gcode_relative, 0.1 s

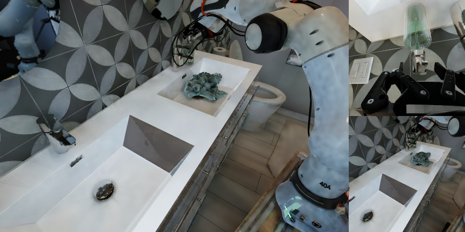R 871 -315 299, 71 -3 -70, 4 100 0, 75. Camera 63 500 647, 57 -50 -65, -65 -76 0

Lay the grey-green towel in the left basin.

G91 G1 X0.4 Y0.2 Z-0.2 A-0.1 B0.0 C0.1 S74.8
